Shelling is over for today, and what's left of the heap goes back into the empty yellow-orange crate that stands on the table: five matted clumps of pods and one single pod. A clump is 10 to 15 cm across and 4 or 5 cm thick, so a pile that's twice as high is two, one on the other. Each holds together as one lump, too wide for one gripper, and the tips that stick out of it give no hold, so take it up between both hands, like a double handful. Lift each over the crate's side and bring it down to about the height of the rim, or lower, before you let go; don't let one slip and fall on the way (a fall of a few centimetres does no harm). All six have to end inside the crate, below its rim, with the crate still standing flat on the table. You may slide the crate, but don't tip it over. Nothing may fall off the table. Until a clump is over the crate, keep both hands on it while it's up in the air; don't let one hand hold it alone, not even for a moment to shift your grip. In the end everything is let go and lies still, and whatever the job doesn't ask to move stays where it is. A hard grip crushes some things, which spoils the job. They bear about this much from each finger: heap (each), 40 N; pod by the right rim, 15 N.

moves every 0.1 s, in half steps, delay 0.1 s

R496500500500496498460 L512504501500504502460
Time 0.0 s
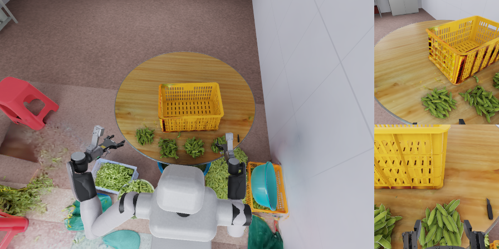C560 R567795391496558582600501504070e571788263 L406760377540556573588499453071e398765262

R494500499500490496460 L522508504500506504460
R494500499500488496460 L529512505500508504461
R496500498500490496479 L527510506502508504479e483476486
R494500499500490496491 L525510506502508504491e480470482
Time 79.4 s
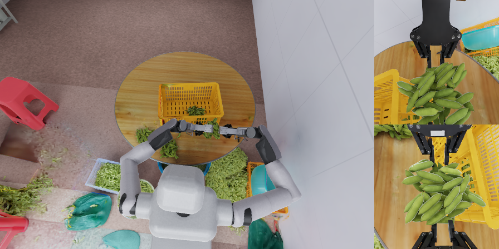C560 R561775402449573545511453588018e623733297 L534777404559573533492546411018e429754340

R462470502504494504500 L501462506506504497500
R462470502504494502500 L500462504506504497500
R460468502506492501500 L500462504506504497500
R460468502506492503500 L500462504506504497500
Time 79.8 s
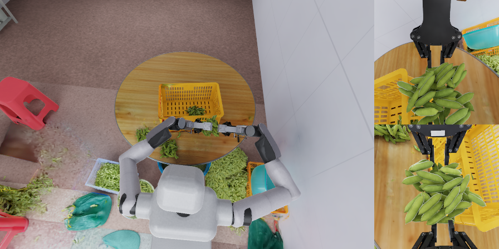C560 R559770404450572548511450586018e622733298 L532771406559572535492549413018e428752341

R460470502504492504500 L500462504506504497500
R464478497502492502500 L504472500504504498500
R464484503504492502500 L505478506508504497500
R463488511508494501500 L503480514510504497500e490488503
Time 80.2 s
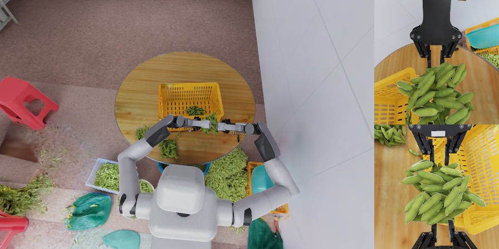C560 R558766407450571550511448585018e621733300 L530768408560571538492552415018e427750342

R461486518510494503500 L502478520510504495500e490488503
R461488516510492503500 L502480518512504497500
R463488515510492501500 L502480518512504497500
R463488515508492501500 L502480518510504497500
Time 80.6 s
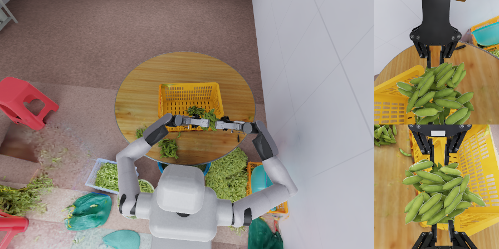C560 R556764412451567555510441580018e620734303 L528766414560568542492558419018e425749342

R463486517508492503500 L502478520510502497500
R467490509506494503500 L505482512508502497500
R467492509506494501500 L507484511508504495500
R465492515508494501500 L506486518510504495500
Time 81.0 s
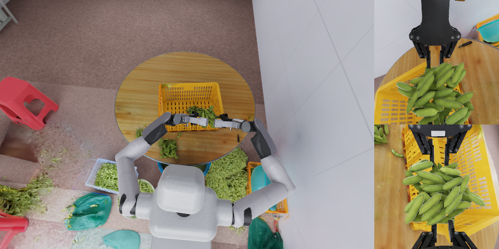C560 R554763416451564559510437577018e618735305 L527764418561565546492562422018e425748342

R464494519508492501500 L502486522510502497500
R463494517508492501500 L502488520510504497500
R464494519510494501500 L504486522512504497500
R464494519510494501500 L504486522512502497500
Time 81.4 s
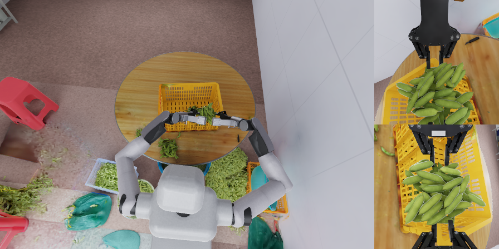C560 R552762422451561563509432573018e617735308 L525763424561561550493567426018e424748342

R463494517508492501500 L504486520510502497500
R467496509504492502500 L507488509506504495500
R467496509504494502500 L505488512506504495500
R465496515506494501500 L504486518508504497500
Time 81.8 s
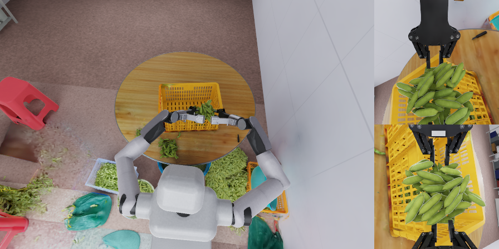C560 R551761427452558565509429570018e614736311 L524763429561559553493571430018e424748342

R464496519506494501500 L504488522508502497500
R466496521506494501500 L504486522508502497500
R466496519506494501500e478514522 L506486520506504497500
R466496519506494501500e478514522 L506486522506504495500
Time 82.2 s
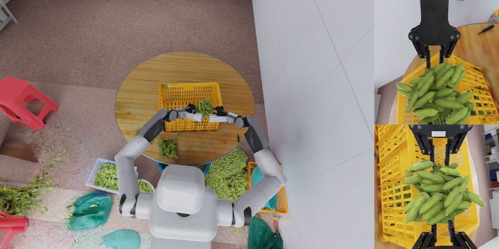C560 R549761432452555568508425566018e612737314 L521763434561556555493574433018e424748342

R466496519504494502500 L506486522508504495500
R469496513504494502500 L509486513506504497500
R469498513504494502500 L509486513
R469502517502494502500 L508490517504504498500
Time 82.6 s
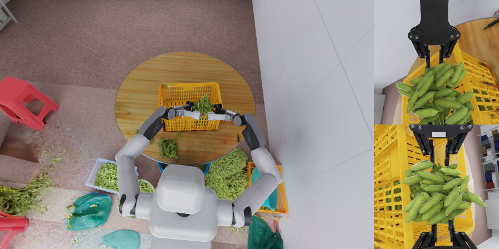C560 R547761437452553569508424564018e608739318 L520763439562555557493575435018e425747343

R468502521502494502500 L506492520506502495500e514504503
R468502521 L506492522506502495500e516504504
R468502521 L508492519
R468502521504496500500 L506492522
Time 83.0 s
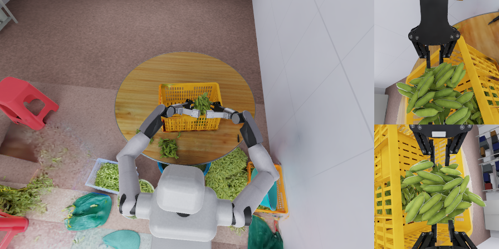C560 R545763442451553570508423564018e605739321 L518764444562553558494577436018e427747344

R468498523504496502500 L508488521504504498500
R471500513502494502500 L511488513504504498500
R473504511502494502500 L513494511
R473512513 L513502513
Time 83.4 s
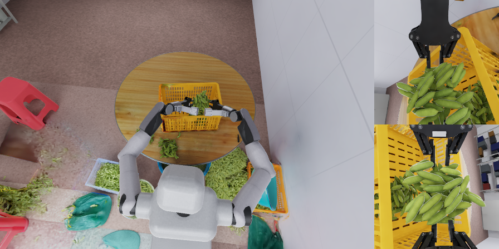C560 R544763447451551571508422562018e601739324 L517765449562553558493577437018e429746345

R473516515 L511506515
R473516517 L512506517504502498500
R473514517 L512506517
R473516517 L511506515
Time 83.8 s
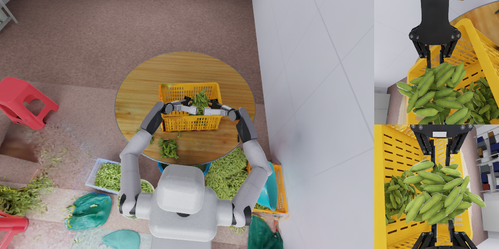C560 R543767451451551571508422562018e598739327 L516769453562552559494578438018e432745346

R474514519502496500500 L512504517
R475508510 L513498511
R475510508 L515502509
R477516510 L515506511504504496500
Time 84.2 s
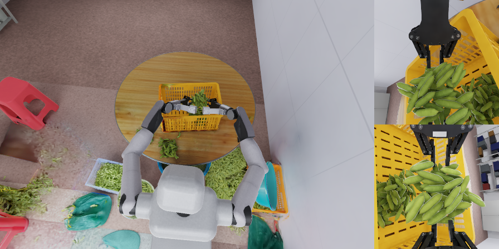C560 R542770455451551571508421561018e593740330 L515772457562552559494578438018e435745347

R475520512 L515510511
R475520514 L515510513
R477520514 L515510513
R477520512 L515510513
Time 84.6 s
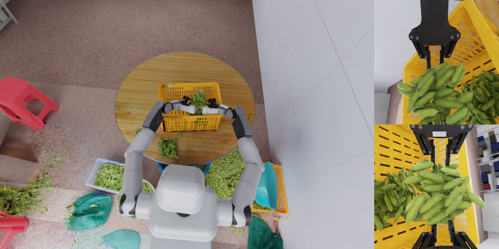C560 R542775458451551571507421561018e589740332 L514777460562552559494578438018e439744348

R477518514 L515508513
R477512510 L515502509
R478502502 L516492503
R480496498 L518486498
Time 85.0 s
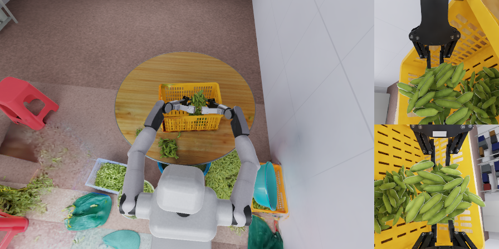C560 R541779460451551571507422562018e585740334 L514780463562552559494578438018e442743349

R491494495 L508484497
R503494494 L496484498
R516496495 L486486499
R526496498 L474494502
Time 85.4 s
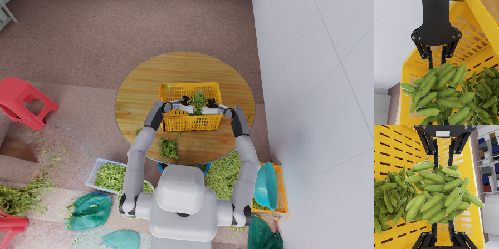C560 R541778459449551570506421561018e586740334 L513778463564550559494579439018e441742349

R528498499 L474500502
R513488493 L483494494
R501478486 L488486483
R495474484 L490480479
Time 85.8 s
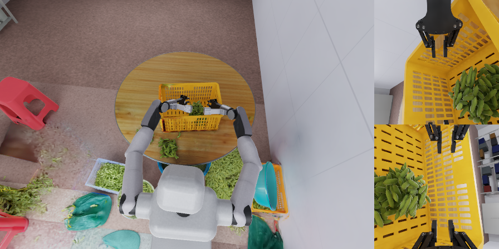C560 R544776458450551570506422562018e589740333 L510775462564550559494579440018e437743348

R495476484 L488482479
R494476482 L490482479
R494476482 L488482481496500500500
R496474482 L490482481
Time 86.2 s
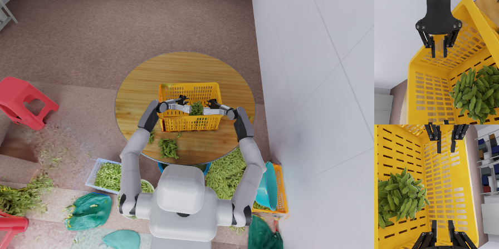C560 R542772454450551570506422562018e593740330 L508771458564550559494579439018e431744346

R497476484 L490482483
R494482482498500502500 L486488477
R492488479 L484494475494500501500
R492488477496500500500 L481496474492500501500e481514486
